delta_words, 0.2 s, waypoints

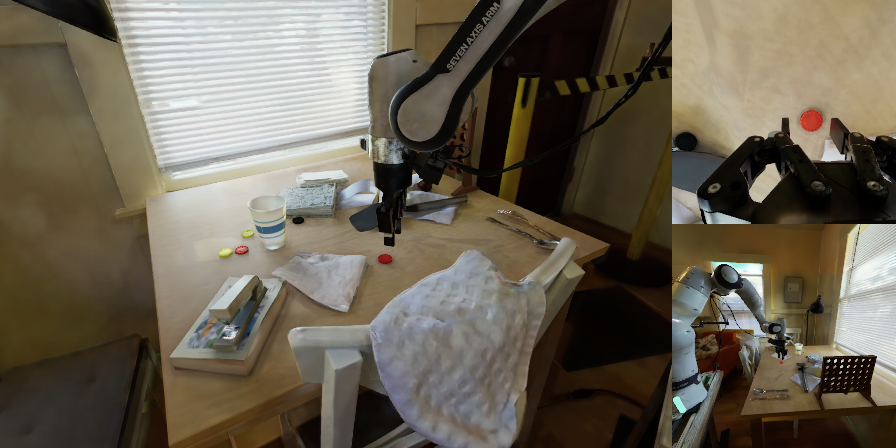R 98 381 650, 2 100 1, -40 2 -92, 48. Camera 441, -3 47 88, 100 6 0

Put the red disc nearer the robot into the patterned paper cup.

R left 17 down 1 near 4 tipnear 1 tipleft 1 open 1
